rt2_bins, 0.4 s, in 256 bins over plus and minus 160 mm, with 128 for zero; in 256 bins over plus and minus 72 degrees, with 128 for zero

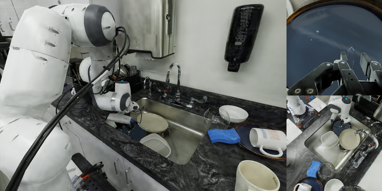R 448 203 -113, -5 1 -100, -39 92 2, 29. Camera 4 -368 498, 66 60 -44, 66 -75 -5

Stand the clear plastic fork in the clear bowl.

0 128 128 127 128 128 128 181
